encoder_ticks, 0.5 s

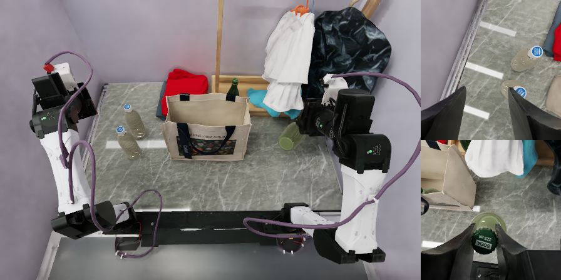R joints 1 62 103 -74 -5 2, 223 -280 397, 83 12 -54, 9 -99 -7, 28. L joints 20 73 96 -58 1 0, 302 418 351, 77 28 -58, 34 -94 0, 55. Camera -176 10 961, 51 -1 -86, -1 -100 1
2057,2753,3218,1202,1993,2068,28,2277,2882,3135,1389,2054,2051,55

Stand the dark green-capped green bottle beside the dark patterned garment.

1767,2635,2795,1475,1947,1970,0,2277,2882,3135,1389,2054,2051,56
